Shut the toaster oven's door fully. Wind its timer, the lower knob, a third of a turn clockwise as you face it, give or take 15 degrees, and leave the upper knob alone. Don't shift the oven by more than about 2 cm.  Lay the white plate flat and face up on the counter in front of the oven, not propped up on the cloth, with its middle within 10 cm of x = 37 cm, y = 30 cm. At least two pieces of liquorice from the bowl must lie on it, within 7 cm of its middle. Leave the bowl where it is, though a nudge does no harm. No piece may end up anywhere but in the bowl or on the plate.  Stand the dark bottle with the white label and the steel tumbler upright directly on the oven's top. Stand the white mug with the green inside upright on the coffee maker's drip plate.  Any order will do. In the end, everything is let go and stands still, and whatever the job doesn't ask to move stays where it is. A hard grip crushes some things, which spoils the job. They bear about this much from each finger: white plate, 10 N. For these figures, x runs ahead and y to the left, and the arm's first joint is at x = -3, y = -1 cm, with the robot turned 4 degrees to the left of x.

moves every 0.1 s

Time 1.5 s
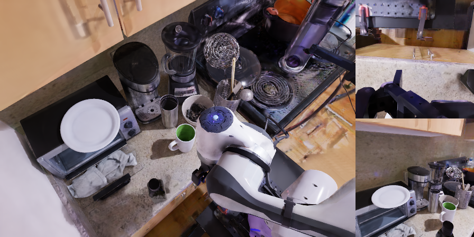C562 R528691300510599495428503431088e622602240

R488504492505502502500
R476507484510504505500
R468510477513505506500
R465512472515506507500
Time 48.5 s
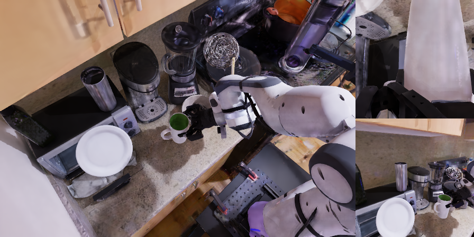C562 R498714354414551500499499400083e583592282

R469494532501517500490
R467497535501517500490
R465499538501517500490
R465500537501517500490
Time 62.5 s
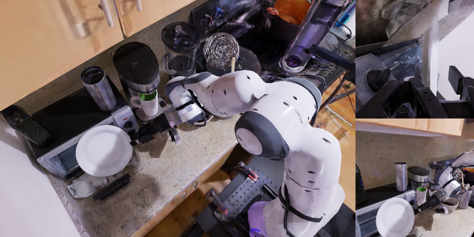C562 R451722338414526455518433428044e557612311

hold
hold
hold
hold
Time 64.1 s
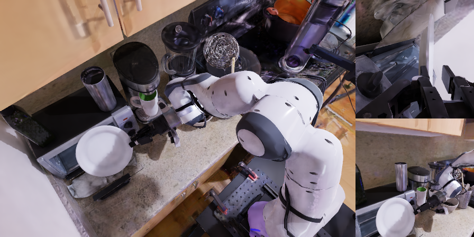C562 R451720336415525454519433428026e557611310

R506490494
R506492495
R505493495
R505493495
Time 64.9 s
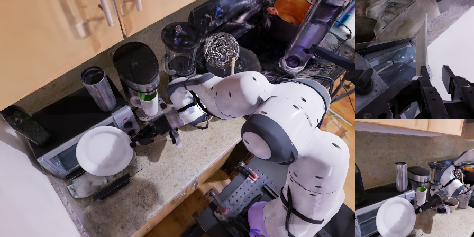C562 R452718334414525455519433428026e559609308

hold
R499502501
R499502502
R499502502
R499502502500500499476
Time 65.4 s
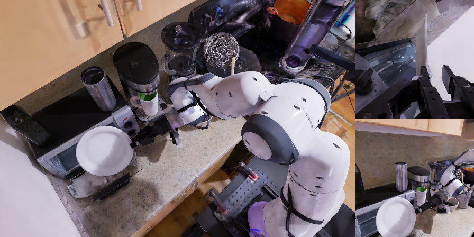C562 R453718334414525455519433428024e559609308

R499502501500500499476
R499502501500499500479
R498501500500499500488
R498501500
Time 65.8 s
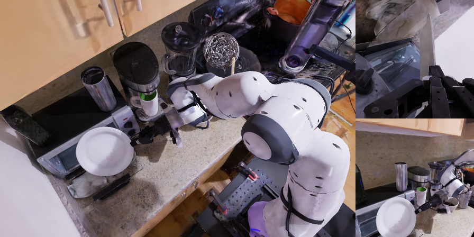C562 R453718334414525455518433428002e559609308

R498501500
hold
hold
R500502501
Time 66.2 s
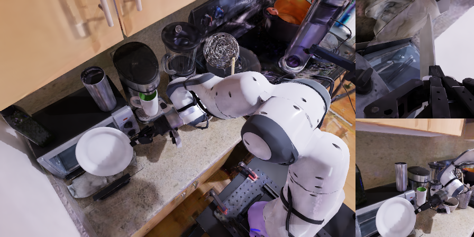C562 R452717334414525455519433428002e559609308

R500502501
hold
hold
hold
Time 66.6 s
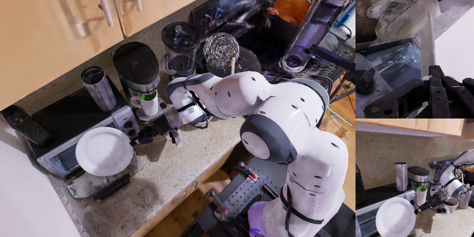C562 R452718334414525455519433428002e559609308

hold
hold
hold
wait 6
R504492492496500497498
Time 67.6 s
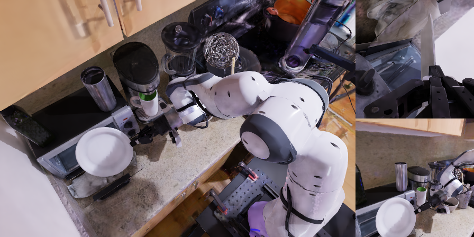C562 R452718334415525454519433428002e559609308

R507485484493499494498
R513480477489498490498
R517476472486497487498
R521476469484497485498
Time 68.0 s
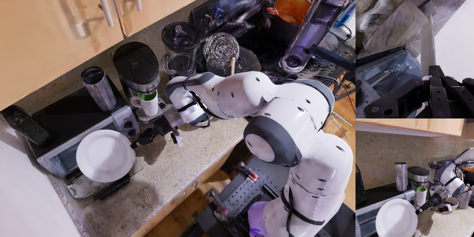C562 R454715329419527448514423438002e560607306

R523477469483497484498
R524479470483497483498
R524481471483497483498
R525482472482497483498
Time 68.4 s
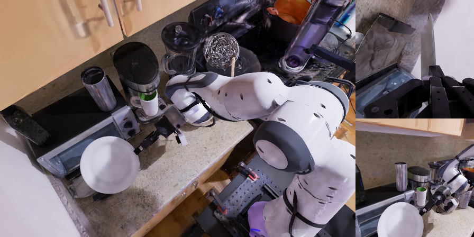C562 R460709322426529439503411454002e564603302

R525482472482497483498
R528486468482497483498
R530489465483497484498
R532497462485498486498
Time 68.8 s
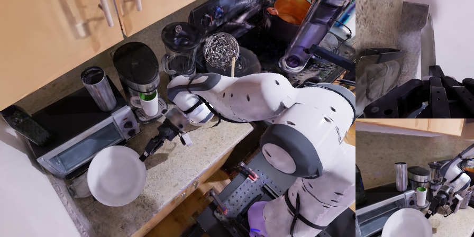C562 R467707313434528430489405472002e566601299

R531503464489499489498
R528505467492500491498
R520502477495500495498
R517501481497500496498
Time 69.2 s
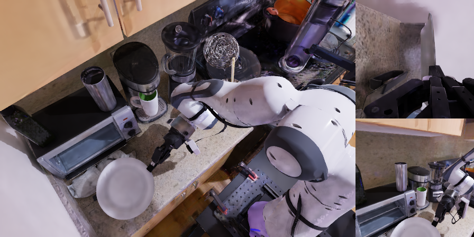C562 R474709304438527426481404480002e567600297

R514501484498501497498
R513501485498501498498
R512501485499501498498
R511499487
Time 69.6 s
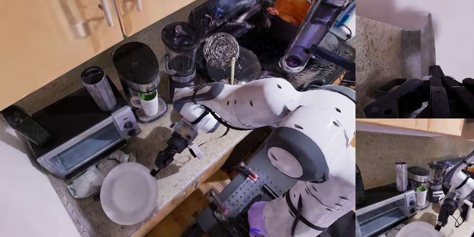C562 R477712301439526425479404483002e568600297

R509499489500501499498
R508498489500501499498
R508498490
R508499490500500499498
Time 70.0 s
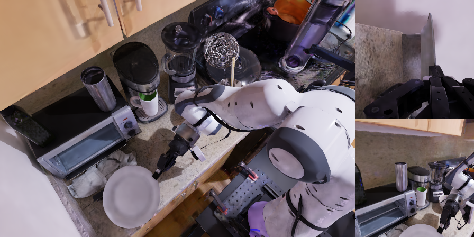C562 R479713299439526425478404485002e568600296

R506498492
R504496494
R503495495
R502495496
R502495496
R502495496
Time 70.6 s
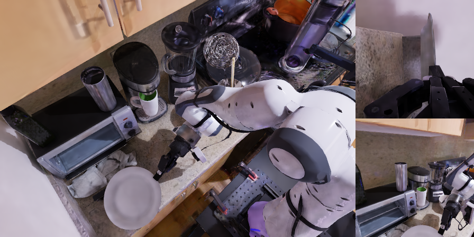C562 R480713298440526424477404485002e568599296

R502496496
R502497497
R501498498
hold
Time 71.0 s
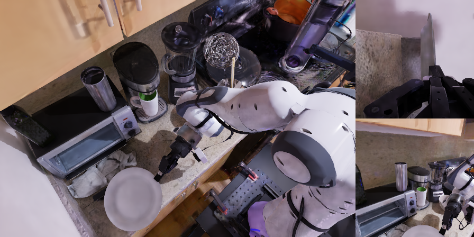C562 R480711296440526425478404484002e569598294

R499502501
R498503501
R498503502
R498503502
R498503502
R498502501
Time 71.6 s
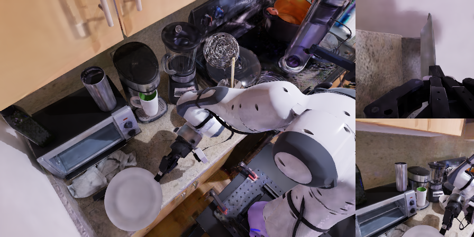C562 R481711297440527425477404484002e570598294

R498502501
R498502501
R498501500
R498501500
R498501500
R498501501
R498501501
R498500501
hold
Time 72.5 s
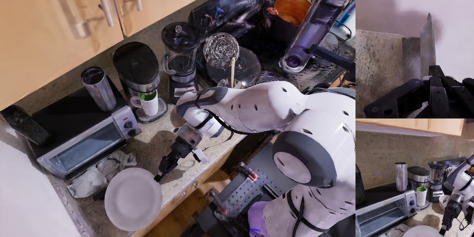C562 R480712297440527425477404484002e569598294

hold
hold
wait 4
R507511492
R513523485
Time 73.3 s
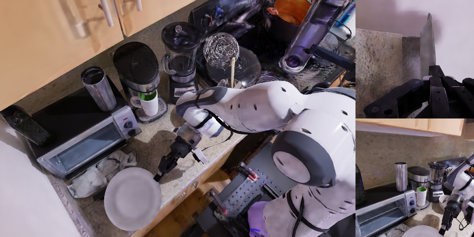C562 R480713296440527425477404484002e569599295

R514523484
R516529481
R517531481
R514525485
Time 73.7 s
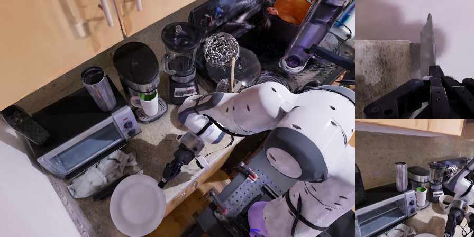C562 R484721292440527425475404485002e567600298

R511526489
R507525493
R505522495
R503521496
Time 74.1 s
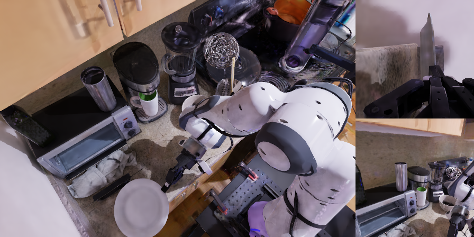C562 R486728289440527425475404486002e564603301

R501519498
R500517500
R499515501
R499511501
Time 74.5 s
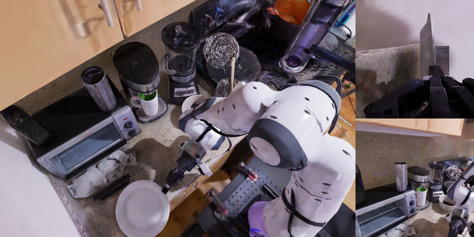C562 R486733289440527425475404486002e561606304

R499510501
R499509501
R499510501
R499510500
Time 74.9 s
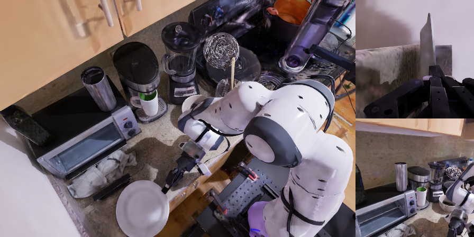C562 R486735290440527425475404486002e560607306

R500508500
R500505500
R500503500
hold
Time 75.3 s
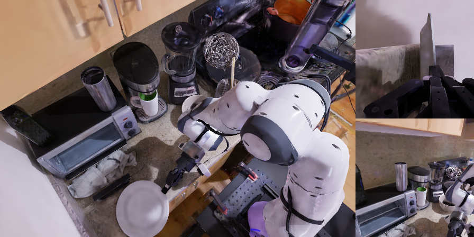C562 R486736290440527425475404486002e559609307

hold
hold
hold
hold
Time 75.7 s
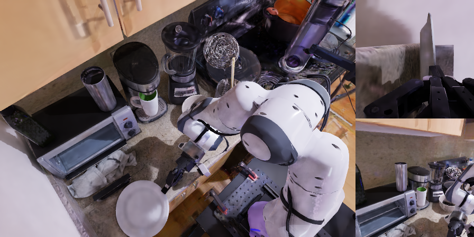C562 R486737290440527425477404484002e559609308

hold
hold
hold
hold
hold
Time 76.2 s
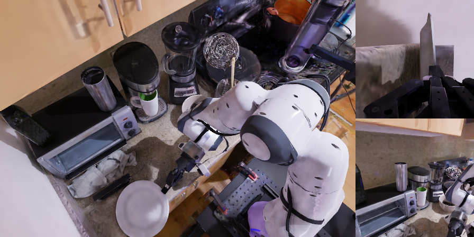C562 R486737290440527425477404484002e559609307

R501505500504501495520
R500511501507501490520
R500514500508501488517
R499511499508501487508
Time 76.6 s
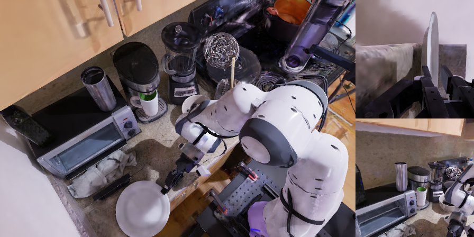C562 R486742290441536427471407478022e558609306

R502506503506501489500
R505503506505501490500
R509498511503501493500
R512495512501501495500
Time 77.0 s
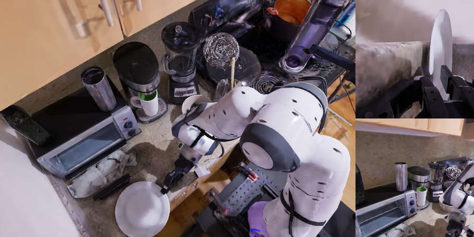C562 R486745292444544430464411473022e557608304

R513493512500500496500
R513492510499500497500
R512491509499500497500
R512491508499499497500
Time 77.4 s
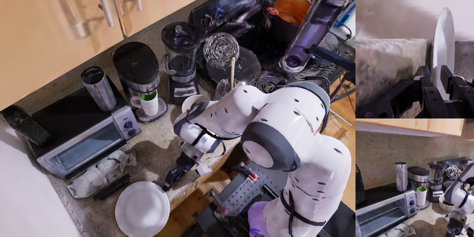C562 R487746294444545431463411472022e558607304

R513490508499499497500
R513490509498499498500
R512489509498499498500
R510489506498499498500
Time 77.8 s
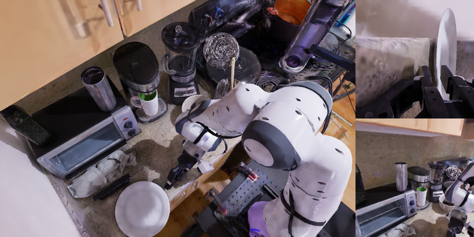C562 R489746296444546431463412471022e559607305

R508489504497499498500
R506488502497499498500
R506488501497499498500
R505488501497499499500
R505488501497499499500
